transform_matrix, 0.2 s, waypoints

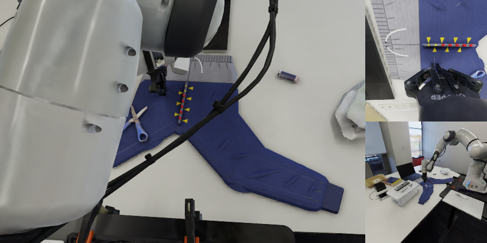R 605 22 28, 0 0 -100, -100 6 0, 12. Camera 4 -199 850, 51 16 -85, 9 -99 -13
matrix: -0.057 -0.998 -0.004 0.605 -0.998 0.057 0.002 0.022 -0.002 0.004 -1.000 0.028; gripper: 0.012

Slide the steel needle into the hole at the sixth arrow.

matrix: -0.057 -0.998 -0.004 0.606 -0.998 0.057 0.003 0.022 -0.003 0.004 -1.000 0.025; gripper: 0.000
